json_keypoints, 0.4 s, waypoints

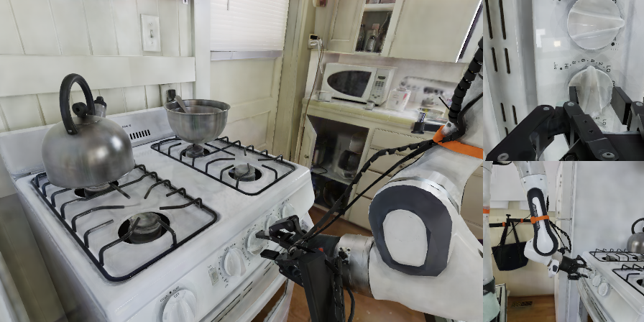R 493 -16 -49, 88 -28 -39, 36 -14 92, 39. Camera 400 379 330, 33 -84 -42, -92 -38 4
{"arm": {"points": [387.2, 17.9, -2.9, 482.0, -11.5, -76.5, 503.4, -19.9, -21.8]}}

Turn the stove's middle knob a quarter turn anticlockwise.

{"arm": {"points": [373.1, 21.9, 3.2, 468.0, -7.5, -70.6, 489.5, -16.0, -14.9]}}
